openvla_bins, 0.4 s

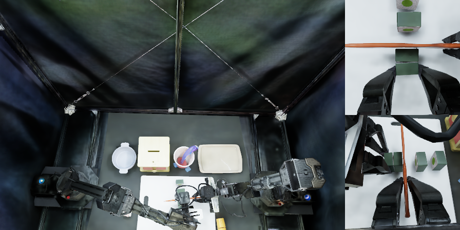R 103 388 1144, -81 33 48, -10 -89 44, 5. L 47 444 1155, -8 0 100, 99 -14 8, 36. Camera 1254, 1 -43 -90

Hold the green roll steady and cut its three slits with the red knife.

128 135 121 129 137 121 0 128 127 128 128 128 127 91
